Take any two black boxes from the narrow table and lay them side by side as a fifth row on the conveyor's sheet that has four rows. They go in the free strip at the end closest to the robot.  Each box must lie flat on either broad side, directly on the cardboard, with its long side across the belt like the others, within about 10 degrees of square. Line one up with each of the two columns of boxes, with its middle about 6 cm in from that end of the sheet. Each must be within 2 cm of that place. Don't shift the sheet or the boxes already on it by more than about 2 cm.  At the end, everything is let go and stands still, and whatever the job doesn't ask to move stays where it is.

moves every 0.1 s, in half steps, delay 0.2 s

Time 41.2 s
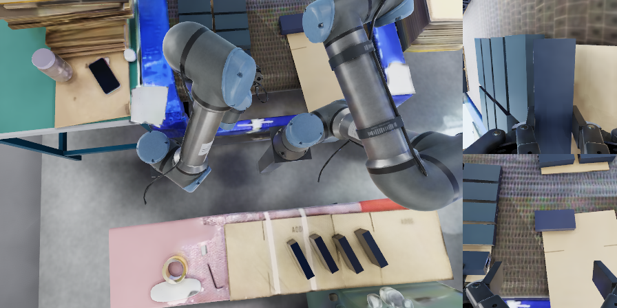C580 R570659407495588547599499511087 L504750401493556582505583444035

hold
L502502502
L502504502
L500506502
L500504502
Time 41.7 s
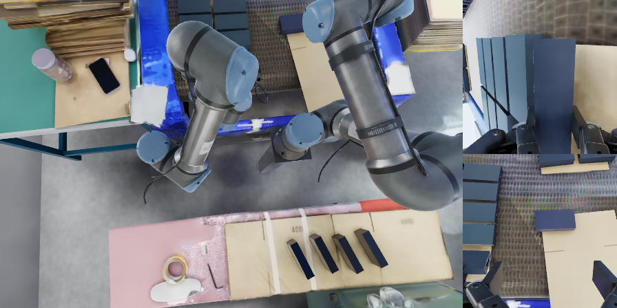C580 R570659407495588547599499511087 L505750402493555583505583445035

L501506504
L501506504
L500508502
L500500500
hold
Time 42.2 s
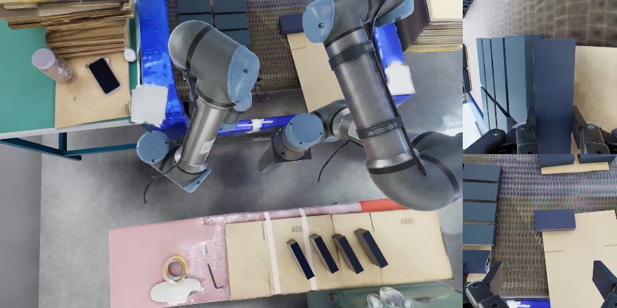C580 R570659407495588547599499511087 L505751402493555583505584445035

L500498500
hold
hold
L500500500502500500540
L500500498502500500540
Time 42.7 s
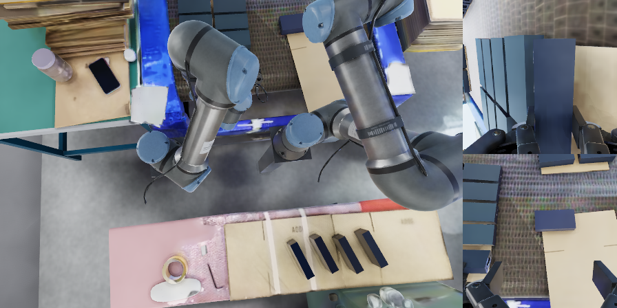C580 R570659407495588547599499511087 L505751402493555583505583445035

L500500498502500500540
L502500498500500500540
L502500498500500500529
L502500498500500500516
hold
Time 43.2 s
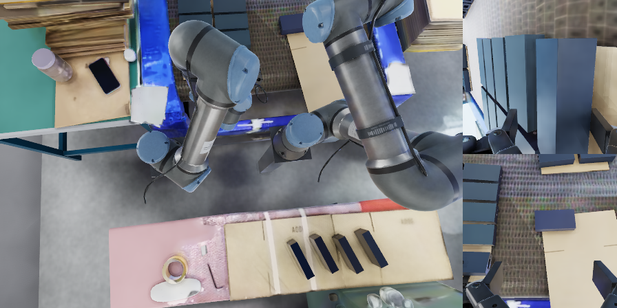C580 R570659407495588547599499511087 L505751402493555583505584445085

L500498498
L499498488
L502498479
L503484469
L504472464
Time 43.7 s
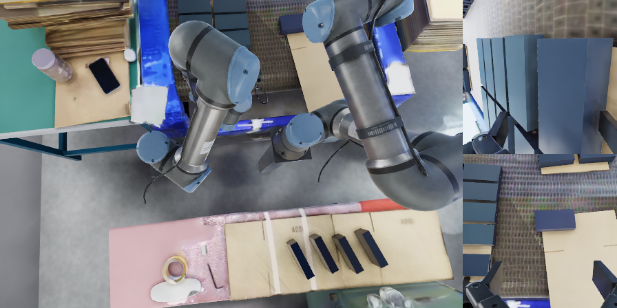C580 R570659407495588547599499511087 L505750400493555583505584446087

L504438454
L507416449
L506390454
L504388464
L501398475
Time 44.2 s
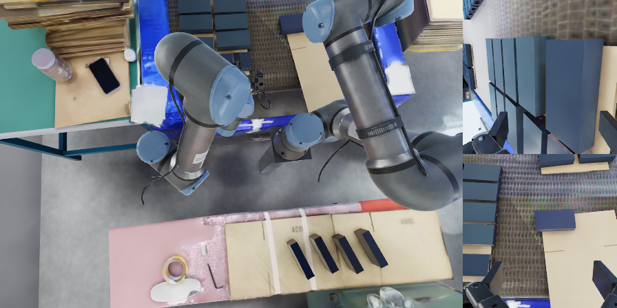C580 R570659407495588547599499511087 L506734390493555583505584446087

L502414479
L502452489
L501478496
hold
hold
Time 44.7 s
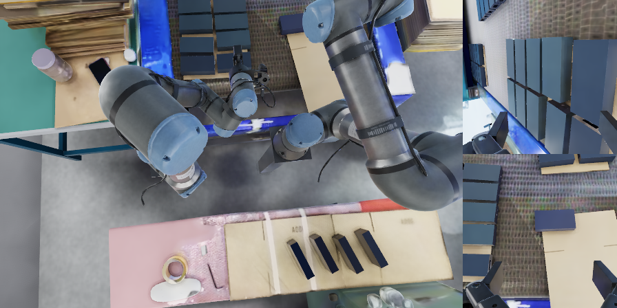C580 R570659407495588547599499511087 L506720387493555583505584446087

hold
hold
hold
hold
hold
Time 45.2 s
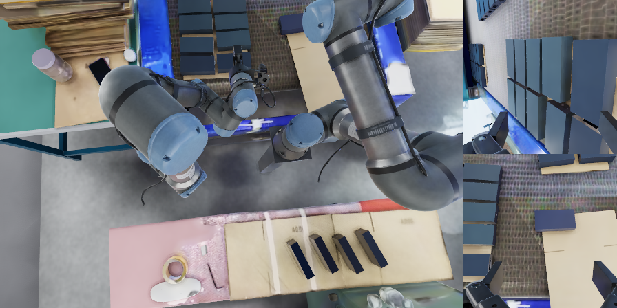C580 R570659407495588547599499511087 L506720387493555583505584446087

hold
hold
hold
hold
hold
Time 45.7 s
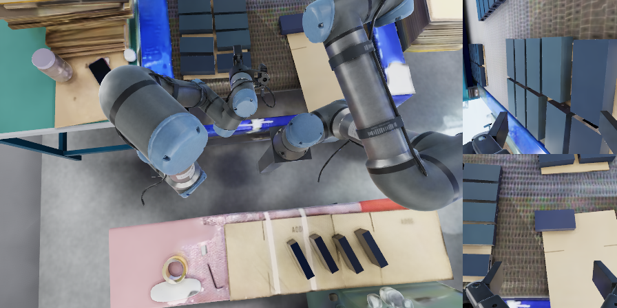C580 R570659407495588547599499511087 L506720387493555583505584446087

done
